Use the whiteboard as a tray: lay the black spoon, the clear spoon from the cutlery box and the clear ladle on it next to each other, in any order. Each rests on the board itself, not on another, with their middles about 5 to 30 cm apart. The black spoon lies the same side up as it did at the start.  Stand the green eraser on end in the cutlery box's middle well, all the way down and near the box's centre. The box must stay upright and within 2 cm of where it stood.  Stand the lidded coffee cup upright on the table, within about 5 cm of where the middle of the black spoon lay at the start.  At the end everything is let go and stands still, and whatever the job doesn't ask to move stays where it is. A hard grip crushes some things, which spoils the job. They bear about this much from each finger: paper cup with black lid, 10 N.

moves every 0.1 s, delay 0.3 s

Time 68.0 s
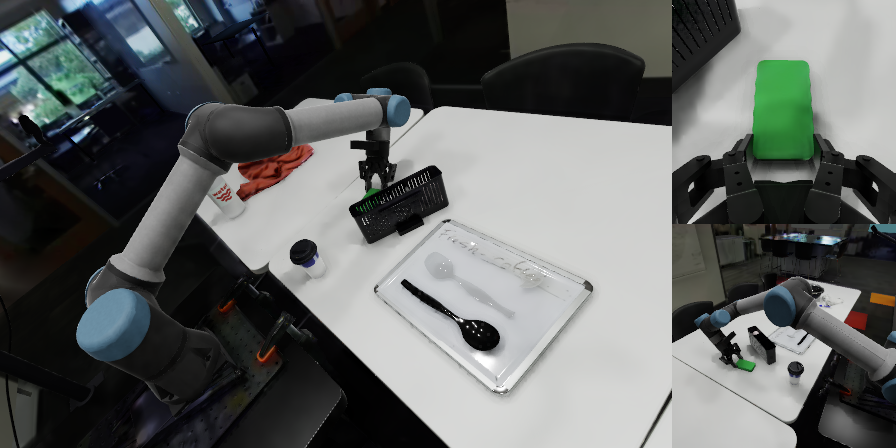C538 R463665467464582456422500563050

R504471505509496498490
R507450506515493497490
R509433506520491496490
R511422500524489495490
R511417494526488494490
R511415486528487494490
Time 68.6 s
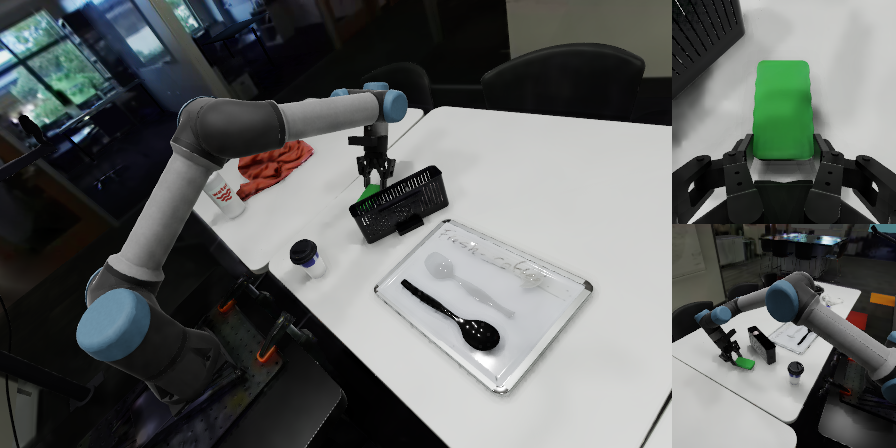C538 R464657468467586461420496560050

R511414480528487493490
R511418473528487493490
R512423468529487493490
R512437466529487493490
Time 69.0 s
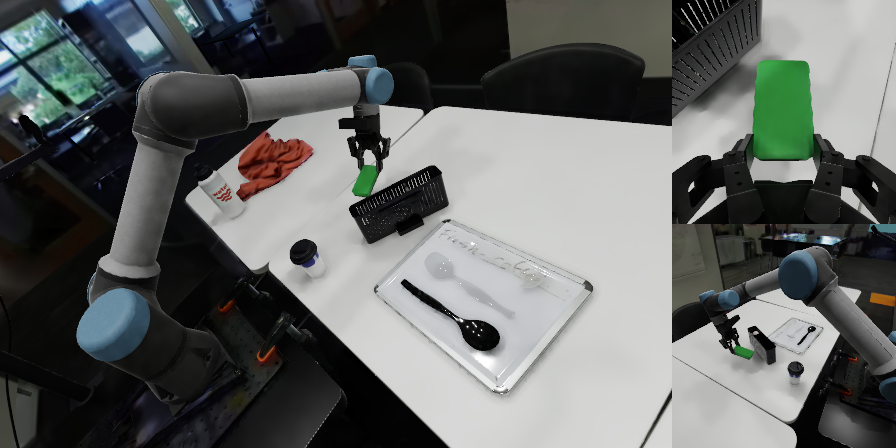C538 R467635465475595481413487548050

R512449466529487493490
R511463470528487493490
R510474473527487494490
R507483480522489495490
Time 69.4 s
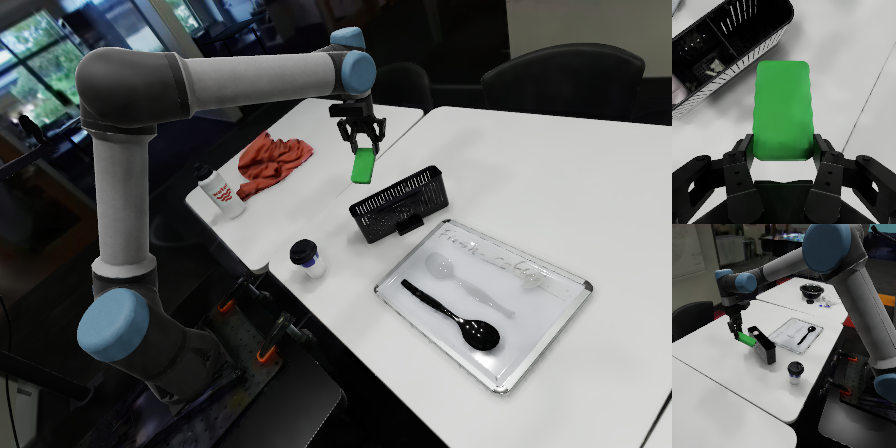C538 R470620458481598500409482537050

R507488482521490495490
R507491482521490495490
R506493485518492496490
R506495484519491495490
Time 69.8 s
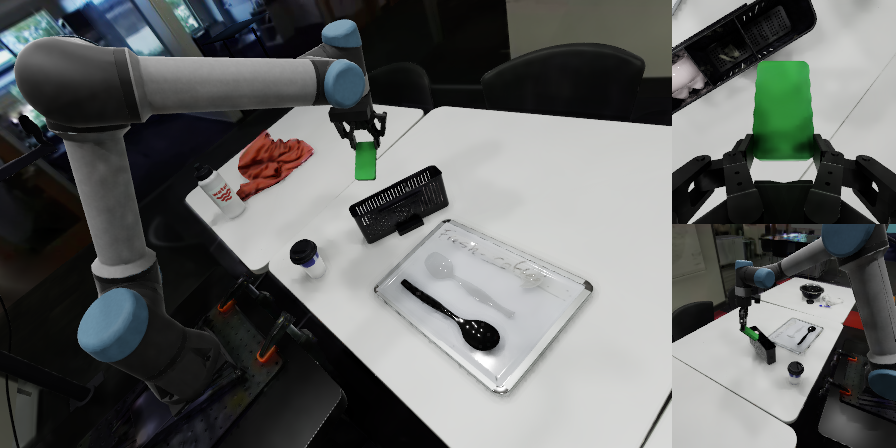C538 R472614452484597519405480523050

R506496483520491495490
R506497484518492496490
R507499482519491496490
R507500481519491496490
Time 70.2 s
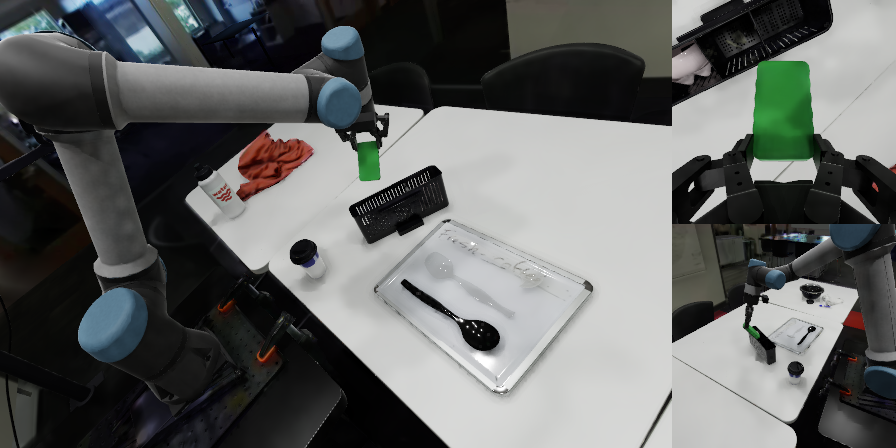C538 R474612448486593535403481512050

R507500482519491496490
R507501482519491495490
R507501482519492495490
R507501482518492496490
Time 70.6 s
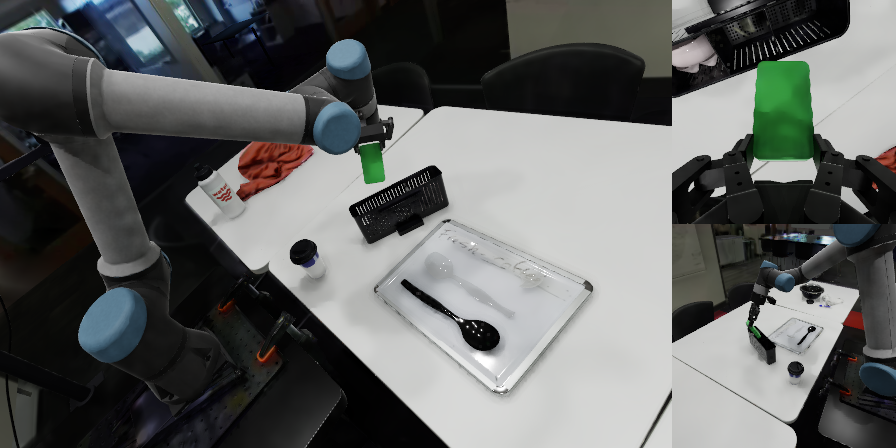C538 R475612444486588546402483503050

R505501486514494496490
R505500487513494497490
R504501488512494497490
R504501488512494497490
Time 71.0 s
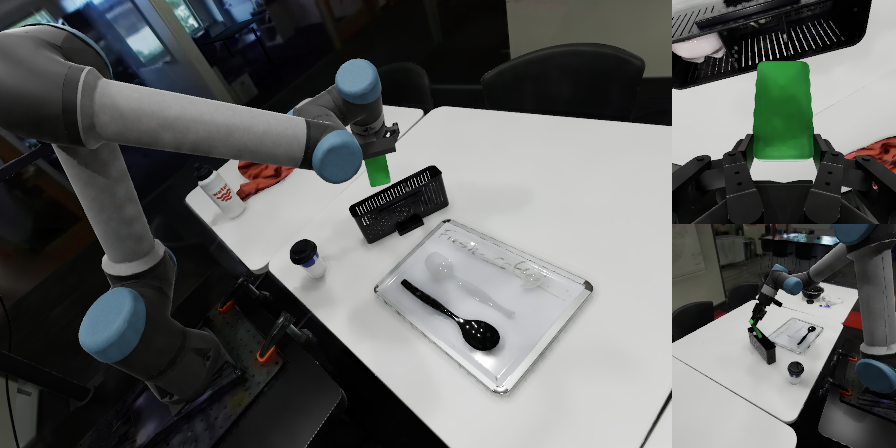C538 R477613439486580558401487494050

R504502488512495498490
R504503489511495498490
R503503492508496499490
R502503493508497499490
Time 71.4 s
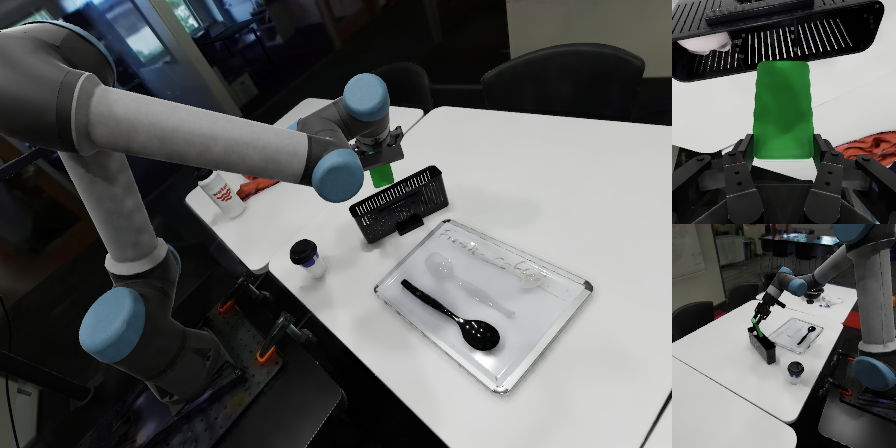C538 R478612436485574565401490488050

R502503493507497499490
R502503493507497499490
R501503493507497499490
R501503494506497499490
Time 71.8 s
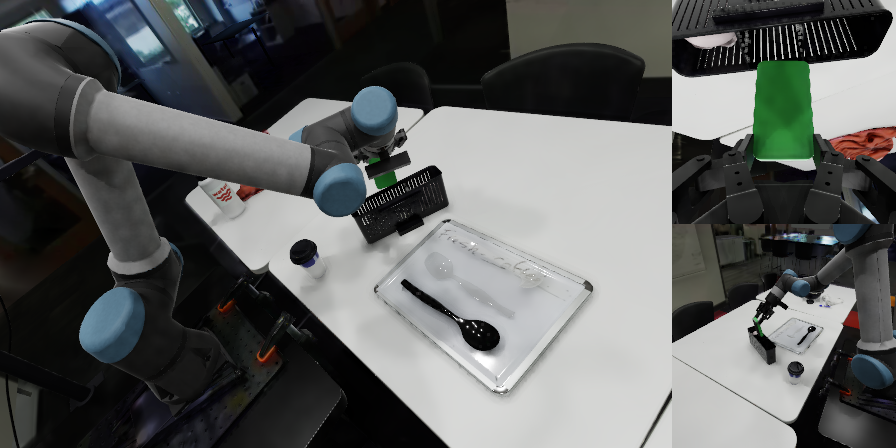C538 R479612434484569571401493484050

R501504494506497500490
R501504495505497500490
R501504496505498500490
R501503496504498500490
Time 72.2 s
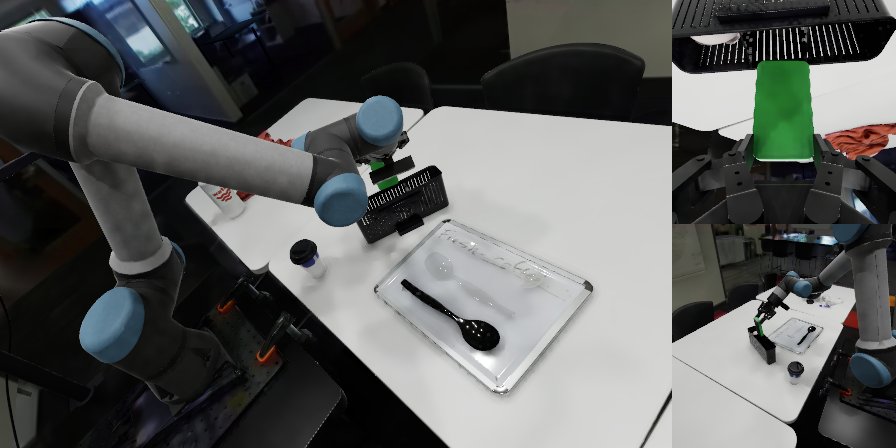C538 R480612432483565574402496481050

R501503496504498500490
R500503497503499500490
R500503497503499500490
R500503497503499500490
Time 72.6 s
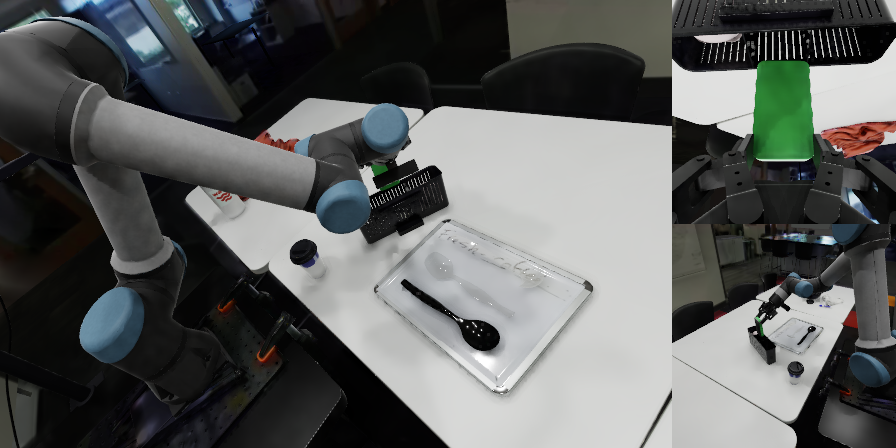C538 R480612431482563576402497480050

R501503497503498500490
R501503497504498500490
R501503497504498500490
R501503497504498500490
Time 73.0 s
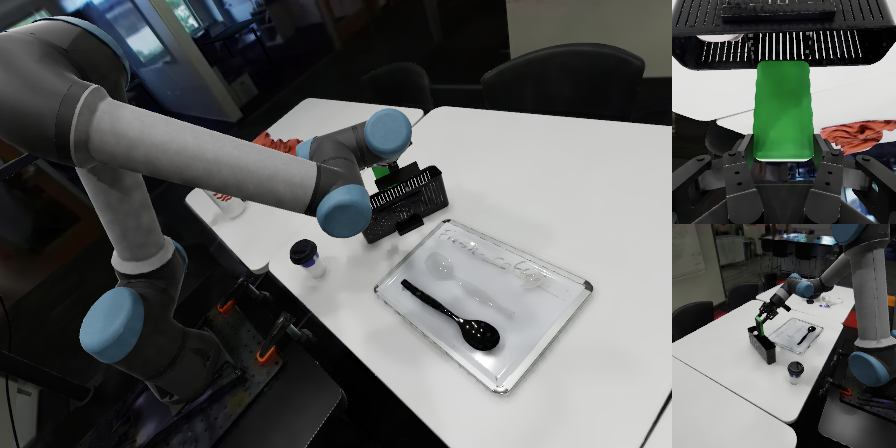C538 R480612431482561577402498479050

R501502497504498500490
R501502497503498500490
R501502498
R501502499
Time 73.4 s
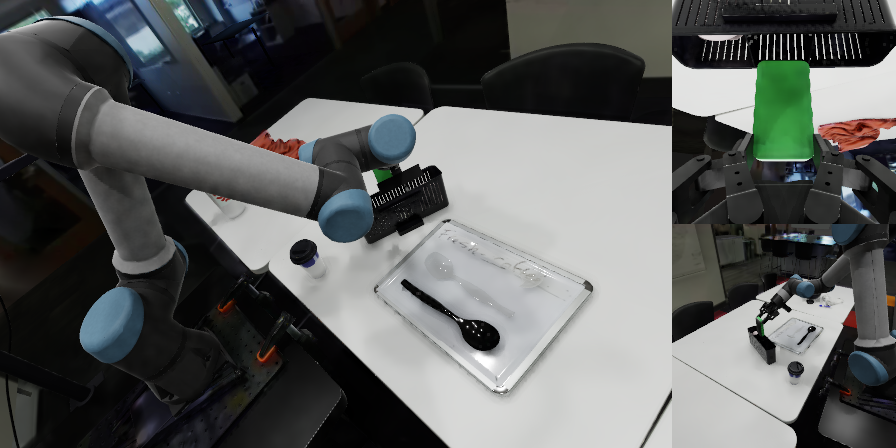C538 R480613430481559579403499477050

R501502500
R501502500
R501502500
hold
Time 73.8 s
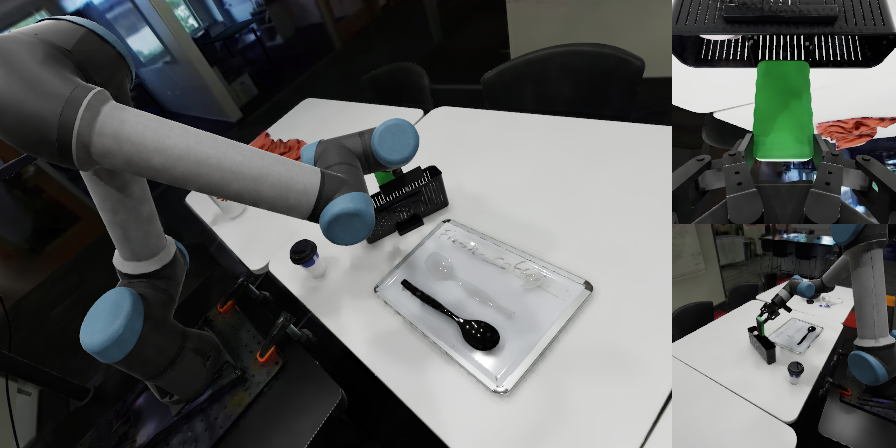C538 R480613429480557579403500476050

hold
hold
hold
hold
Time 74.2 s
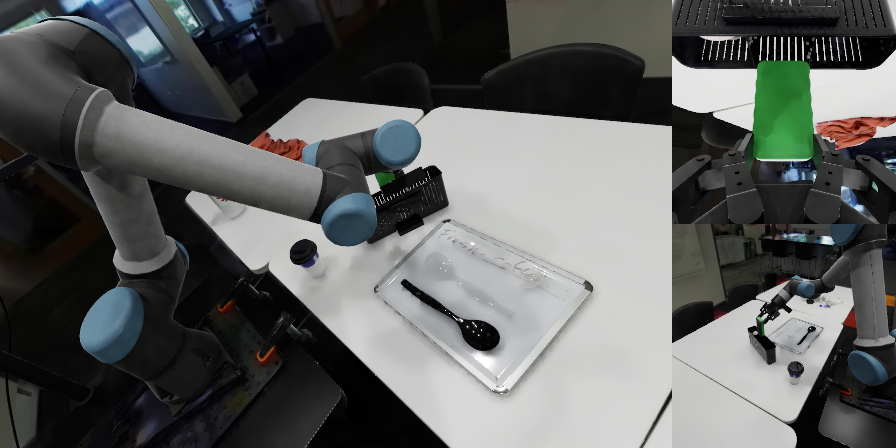C538 R480613429480557579403499476050

hold
R500505500
R500511500500501499490
R500513500
R500517500
R500520500
R499522500
R499519500
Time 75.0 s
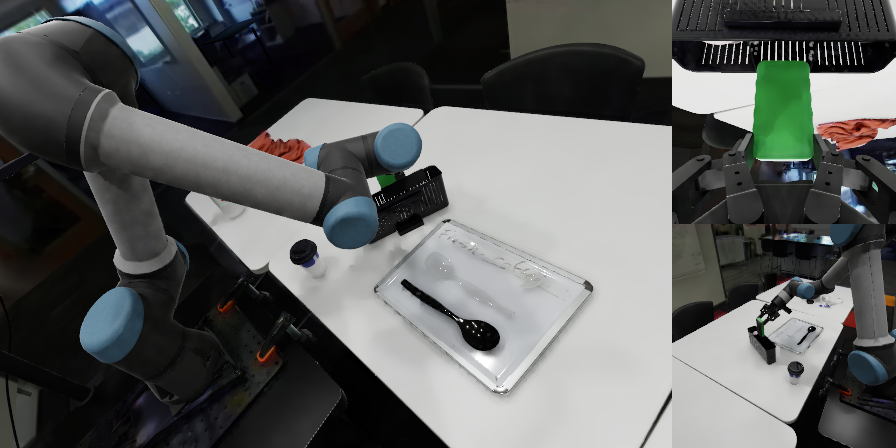C538 R481616429481557580403500476050

R499520500
R499521500
R499522500
R498522500
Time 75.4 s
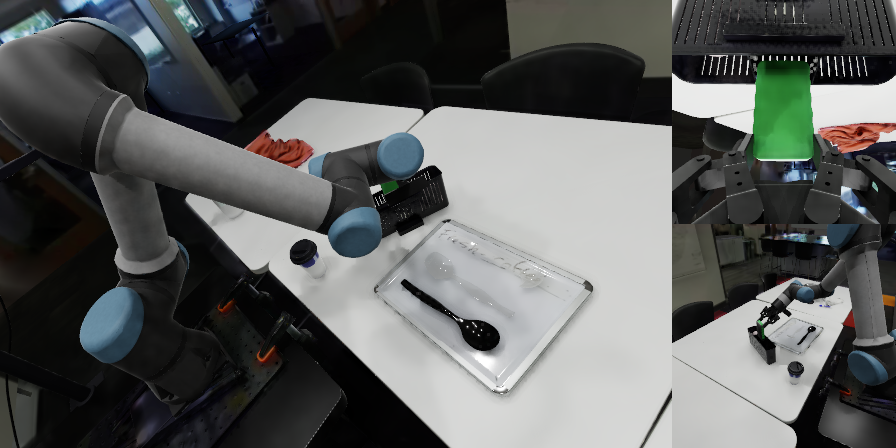C538 R481620429481557580403501476050

R498519500
R498518500
R498516500
R499515500
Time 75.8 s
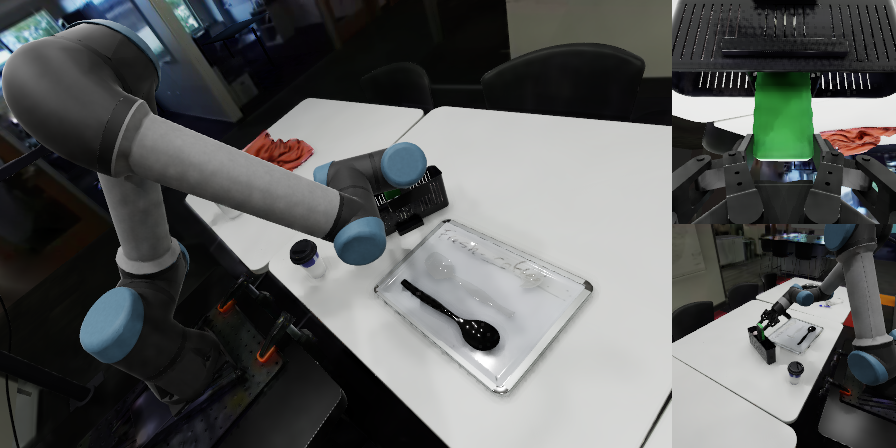C538 R481626429481557580403501476050

R499514500
R499513500
R499512500
R499511500
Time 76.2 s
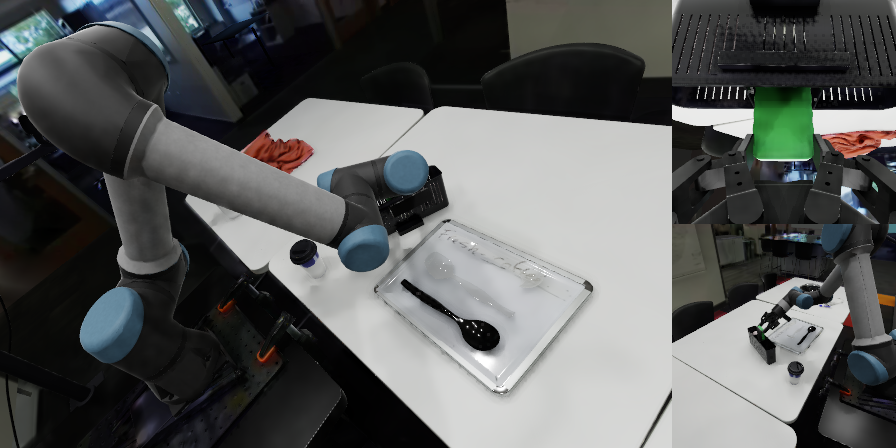C538 R481629429481557580403501476050

R498510500
R498509500
R498508500
R499508500
